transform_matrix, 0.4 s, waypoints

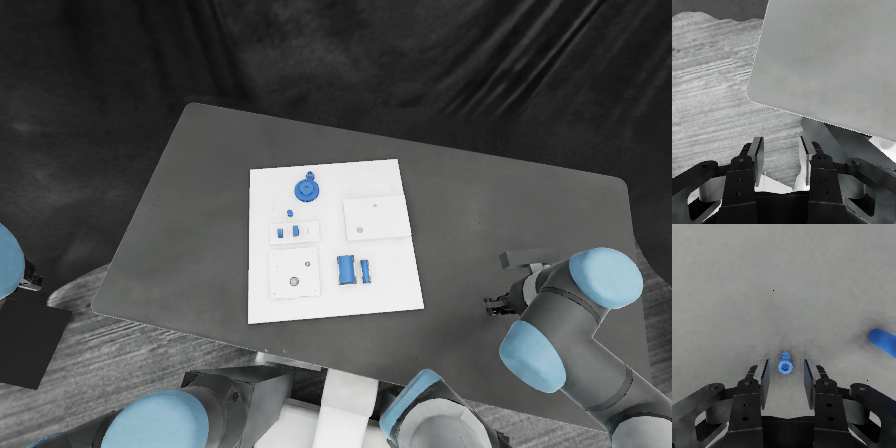R 300 -290 54, 0 1 -100, 26 -97 -1, 28. L 164 506 268, 0 0 -100, 26 -96 0, 29. Camera 143 26 758, 37 7 -93, 18 -98 0
right matrix: 0.966 0.257 -0.001 0.300 0.257 -0.966 0.006 -0.290 0.001 -0.006 -1.000 0.054; gripper: 0.028
left matrix: 0.964 0.264 -0.003 0.164 0.264 -0.964 0.002 0.506 -0.003 -0.003 -1.000 0.268; gripper: 0.029

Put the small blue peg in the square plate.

right matrix: 0.966 0.257 -0.001 0.299 0.257 -0.966 0.005 -0.289 0.001 -0.006 -1.000 0.037
left matrix: 0.964 0.264 -0.004 0.164 0.264 -0.964 0.004 0.506 -0.003 -0.005 -1.000 0.268
